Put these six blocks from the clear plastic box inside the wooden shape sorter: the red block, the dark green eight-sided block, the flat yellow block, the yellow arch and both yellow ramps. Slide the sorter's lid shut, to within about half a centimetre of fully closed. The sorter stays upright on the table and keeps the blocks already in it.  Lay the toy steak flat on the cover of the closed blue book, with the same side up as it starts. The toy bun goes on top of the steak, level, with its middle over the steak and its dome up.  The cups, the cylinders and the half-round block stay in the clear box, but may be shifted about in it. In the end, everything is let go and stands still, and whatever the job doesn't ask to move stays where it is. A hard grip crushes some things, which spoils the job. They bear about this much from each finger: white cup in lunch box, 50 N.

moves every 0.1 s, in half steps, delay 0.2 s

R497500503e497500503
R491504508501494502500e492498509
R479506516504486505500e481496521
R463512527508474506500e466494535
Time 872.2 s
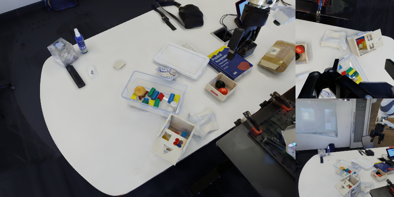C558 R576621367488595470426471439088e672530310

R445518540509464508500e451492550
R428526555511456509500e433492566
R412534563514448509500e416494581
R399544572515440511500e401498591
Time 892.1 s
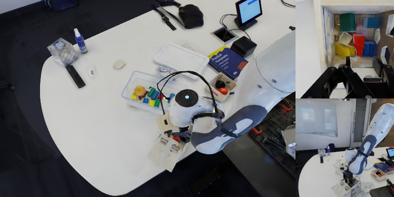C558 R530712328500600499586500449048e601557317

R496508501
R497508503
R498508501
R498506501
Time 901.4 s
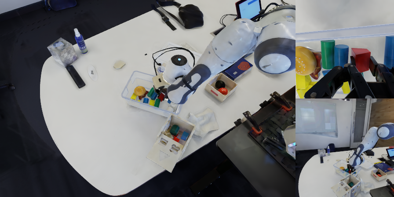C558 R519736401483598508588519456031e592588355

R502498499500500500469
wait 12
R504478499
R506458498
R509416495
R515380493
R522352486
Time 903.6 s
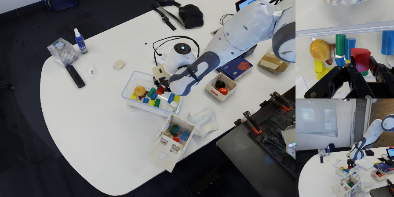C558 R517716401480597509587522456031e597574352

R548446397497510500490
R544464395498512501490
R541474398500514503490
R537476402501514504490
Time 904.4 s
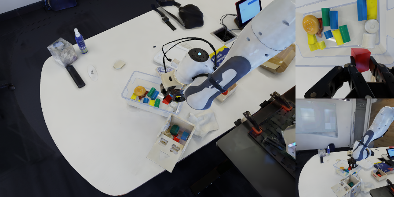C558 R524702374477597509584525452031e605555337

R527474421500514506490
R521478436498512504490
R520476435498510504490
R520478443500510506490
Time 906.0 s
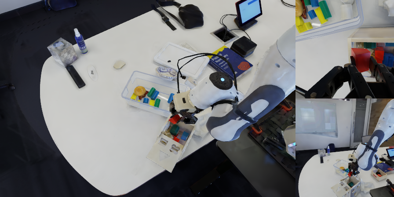C558 R531697347471595511577530444031e610548322

R503490497
R502488499
R500490500
R500490500
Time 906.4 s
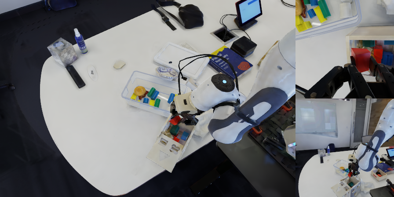C558 R531697345471595511577530444031e610548321

R502490499
R502494499
R502496499
hold
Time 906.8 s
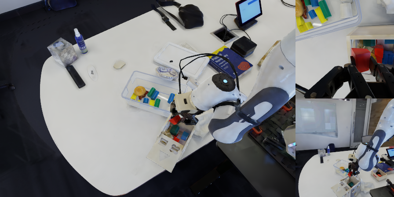C558 R531696346470595512576531443031e611547320

hold
hold
hold
hold
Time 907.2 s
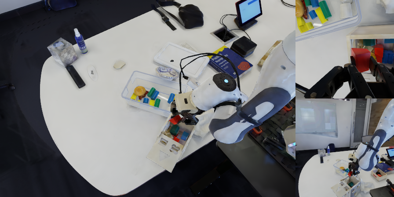C558 R531695345470595512576531442031e611547320

R498512501e492506499
R497536505503496497490e471524504
R492568507506492495490e447546509
R490606504508488493490e422572517
R489632502506486495490e406594526
R489636502503488497490e406602532
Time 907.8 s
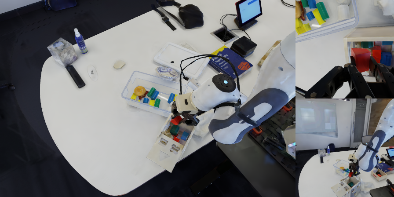C558 R533698345472595512577530443031e609549320

R486616499500490500490e421590531
R480580499500494503490e446566523
R475546498
R473524497
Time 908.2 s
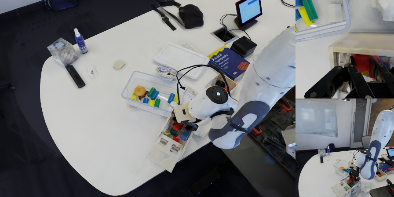C558 R535714345475596512581527448031e600558322

R476512500
R479510500
R486512502
R491514502
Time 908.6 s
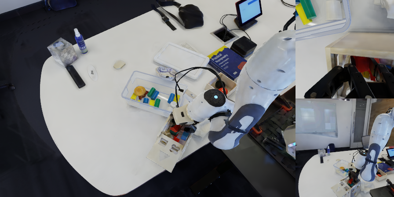C558 R534717345475596512581528448031e598561323

R497510500
R499506498
R499500496
R499496496
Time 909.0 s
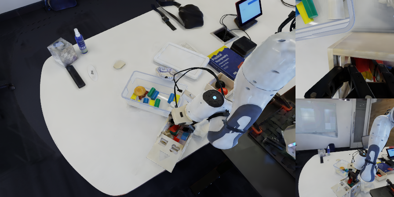C558 R532718345473596512581529449031e596563324

R500496497
R502496499
R503496500
R503496500
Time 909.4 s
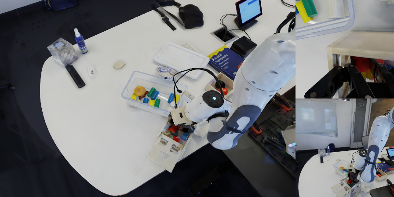C558 R532719345473596512581529449031e596563324

R503496500
R503496500
R503496500
R503496500500500500514
R503496500500500500510
R503496500500500500510
R503496500
R504496499
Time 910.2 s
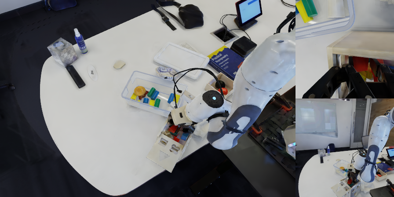C558 R531719345473596512581529449040e596563324

R504498499
R506498500
R506498500
R504500499
hold
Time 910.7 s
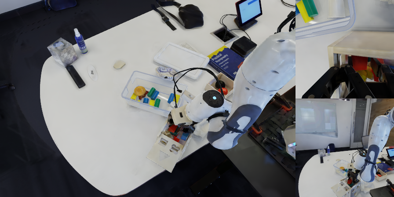C558 R531718345473595512581529449041e596563324

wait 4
R503478497
R506458498
R512418495
R519386494
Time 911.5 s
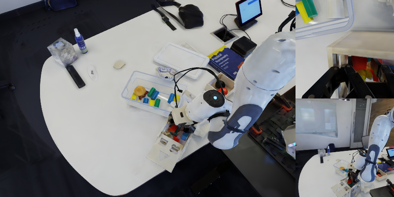C558 R532717345473595512581529449041e597562324

R510386512501494492494
R499396530499490487494
R479436552500484484505
R464472568498482483510
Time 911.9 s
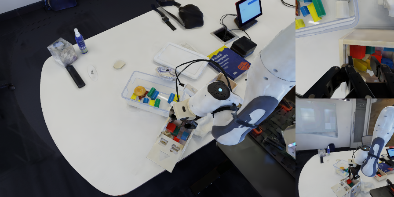C558 R532706345472595512581530449039e604554323

R448504580500480482506
R452518563499484487500
R443528560499482487500
R436538558498480486500
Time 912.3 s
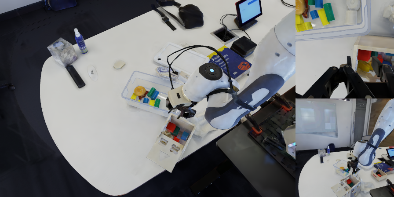C558 R529697354479597509586523455044e610548328

R427542566497478484500
R434538558498484486500
R430540563498482486500
R429542564498482486500
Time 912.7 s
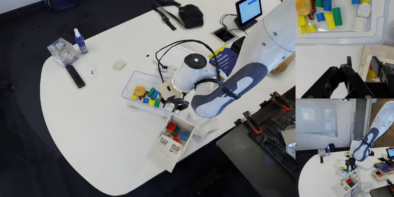C558 R523698363484599506591517462044e607552333

R423542570495478485500
R432538559498482489500
R433540561496482490500
R437540555495484488500
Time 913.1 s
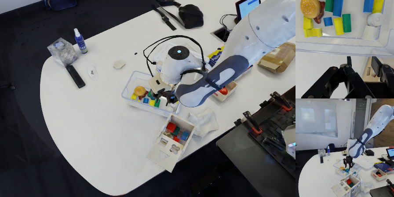C558 R516700372490599504594511469044e603558338

R438538551495484488500
R441536548496486490500
R446534542498486491500
R457532527499490493500
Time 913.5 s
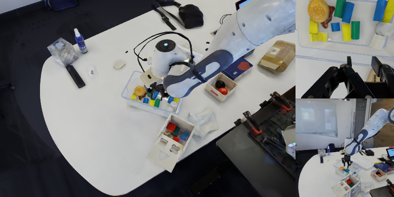C558 R510702380495600502597506475044e599565343

R463530522498490494500
R468528518498492494500
R470526518498492494500
R470524518499492496500
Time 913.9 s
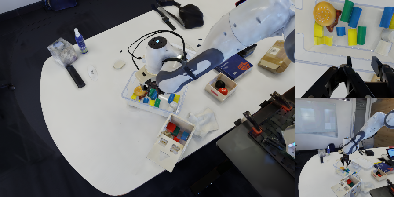C558 R506704384497600501598503479044e596570346

R470524518499492496500
R472524516499492496500
R475524514499492496500
R479522510499494496500
